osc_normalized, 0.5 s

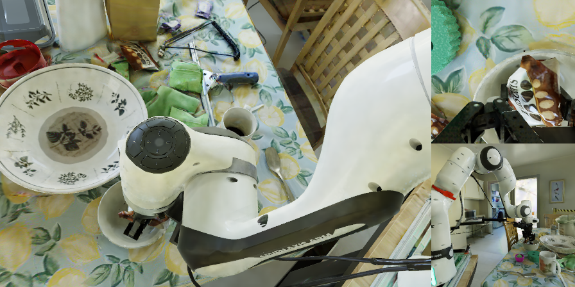R 526 330 59, 9 3 -100, -38 93 0, 49. Camera 379 432 720, 22 -43 -88, -69 -70 17

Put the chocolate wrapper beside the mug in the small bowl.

[-0.002, -0.001, -0.080, -0.005, -0.008, 0.005, 0.40]
